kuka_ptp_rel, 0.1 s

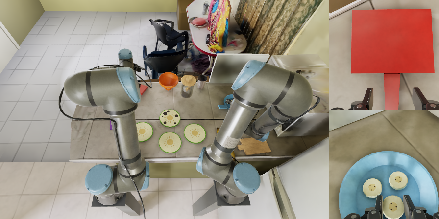R joints 60 -64 141 -206 -89 0, 516 -446 35, 55 -32 -77, -50 -87 0, 32. L joints -83 -116 -101 -54 91 30, 610 250 61, 1 0 -100, -40 -92 0, 56. Camera -191 47 997, 57 -2 -82, -1 -100 1

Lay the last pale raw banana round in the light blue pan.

R: PTP_REL {A1 0.00, A2 0.15, A3 0.00, A4 -0.14, A5 0.00, A6 0.00}
R: GRIP(31.7)
L: GRIP(56.3)
